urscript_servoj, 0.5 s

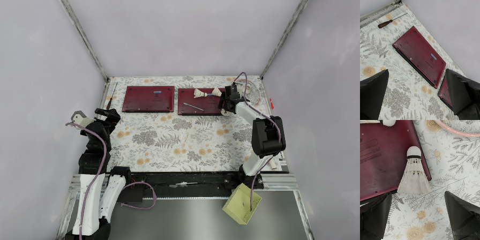R joints 9 98 64 -18 18 21, 416 -272 96, 63 -20 -75, -31 -95 0, 79. L joints -4 28 49 -36 -26 -45, 220 344 314, 90 38 -22, 43 -66 61, 87. Camera -185 6 982, 50 2 -86, 0 -100 -2
servoj([0.1616, 1.7191, 1.1204, -0.3185, 0.3182, 0.3736]) # right
rq_move(23) # right
servoj([-0.0705, 0.4823, 0.8514, -0.6225, -0.4507, -0.7900]) # left
rq_move(0) # left

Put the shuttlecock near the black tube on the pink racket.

servoj([0.2004, 1.6919, 1.0935, -0.3246, 0.3602, 0.4146]) # right
rq_move(20) # right
